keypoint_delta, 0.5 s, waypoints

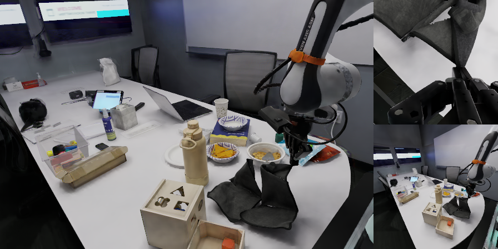R 298 444 617, -1 100 -1, -8 1 100, 6. Camera 604, -4 42 91, 100 10 0

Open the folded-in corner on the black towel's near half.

R514503503499500509502499496
